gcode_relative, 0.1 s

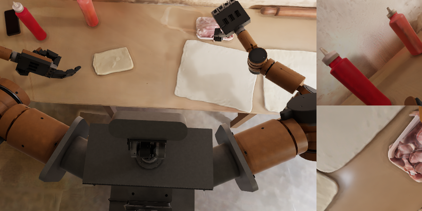R 639 -320 91, 13 -16 -98, -98 12 -15, 61, tips -95 -70 152, -109 -132 154, -86 -152 152, -37 -90 43, -19 -109 35. L 432 519 115, 93 1 -36, 1 -100 0, 151, tips -94 46 167, -184 208 115, -159 231 111, -37 91 43, -19 109 35. Camera -147 -21 1189, 30 1 -95, 5 -100 1

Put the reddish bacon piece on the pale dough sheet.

T1 G91 G1 X3.1 Y-0.6 Z-1.3 A-1.6 B-2.0 C1.0 S59.0
